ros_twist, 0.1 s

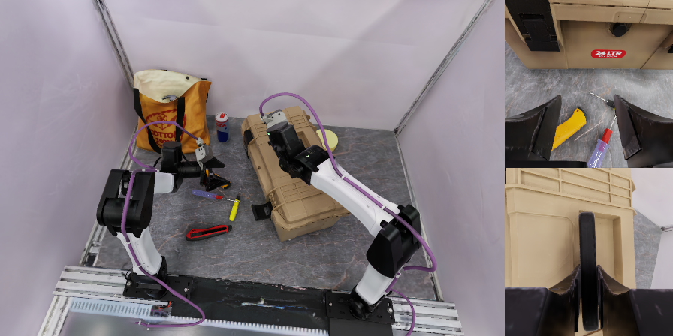R 401 -64 246, 83 0 -56, 30 -85 44, 18. L 376 153 113, 32 -93 -18, -94 -34 7, 69. Camera -144 30 953, 55 3 -84, 9 -100 3

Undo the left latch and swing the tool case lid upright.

right_twist: {linear: {x: 0.000, y: 0.000, z: 0.000}, angular: {x: 0.00, y: 0.00, z: 0.00}}
right_gripper: {position: 0.003}
left_twist: {linear: {x: 0.127, y: -0.054, z: -0.015}, angular: {x: 0.01, y: 0.00, z: 0.05}}
left_gripper: {position: 0.068}
